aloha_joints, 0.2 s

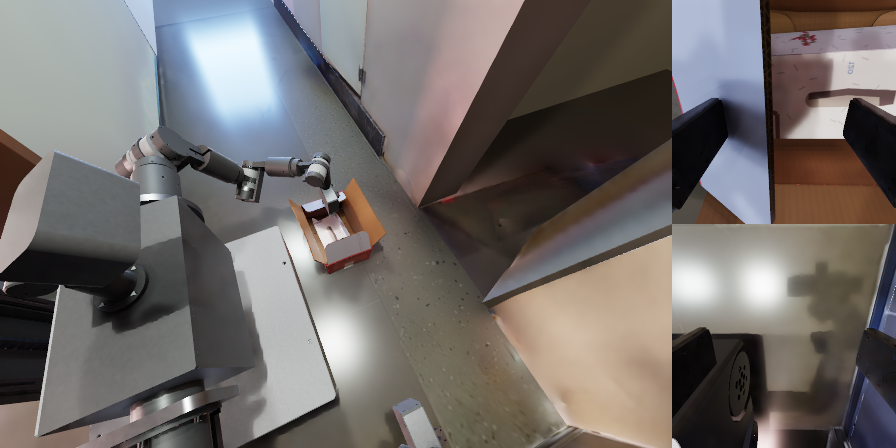R joints 146 -72 60 104 57 -137 -127, 341 -400 359, 0 0 -100, -1 -100 0, 86. L joints -114 -78 127 -90 -22 101 -37, 439 359 178, 5 2 -100, 0 -100 -1, 69. Camera 245 -207 1072, 19 46 -87, 92 -39 -1
[-1.998, -1.365, 2.223, -1.576, -0.381, 1.769, -0.652, 0.80, 2.549, -1.249, 1.041, 1.807, 0.997, -2.392, -2.213, 1.00]

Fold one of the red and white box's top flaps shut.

[-1.972, -1.367, 2.229, -1.574, -0.360, 1.729, -0.655, 0.81, 2.549, -1.249, 1.041, 1.807, 0.997, -2.392, -2.213, 1.00]
